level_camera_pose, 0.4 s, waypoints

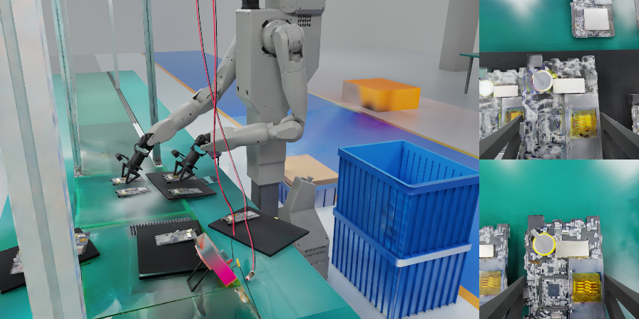R -568 839 2009, -51 82 -26, -46 0 89, 72. L -299 816 1979, -58 76 -30, -47 0 88, 72. Base. Camera 895, 0 34 94, 100 0 0
R358710752449582474454500589072 L425704745442576470453500588072 B500500500

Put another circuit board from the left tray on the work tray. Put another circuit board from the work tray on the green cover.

R359714753449582474454500589065 L424712749442576470454500589065
